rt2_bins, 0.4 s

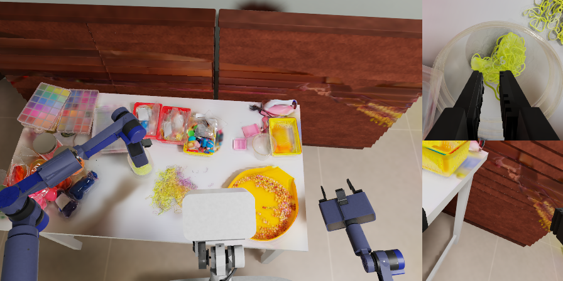R 434 -425 99, 92 1 -38, 14 -94 31, 82. L 582 255 100, 1 1 -100, -93 -37 -1, 11. Camera 79 13 1216, 44 -1 -90, -4 -100 0

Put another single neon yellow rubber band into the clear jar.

0 128 128 128 128 128 128 0 124 129 104 128 129 128 255
